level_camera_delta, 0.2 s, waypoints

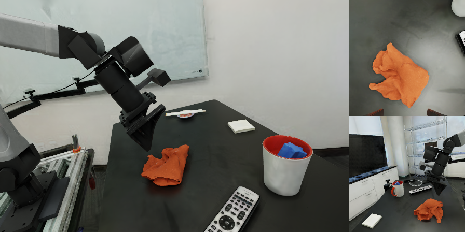R -116 225 379, 39 91 14, 37 -2 -93, 72. Camera 354, -6 40 91, 99 15 0

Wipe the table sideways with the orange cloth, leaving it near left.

R495501502501495502502
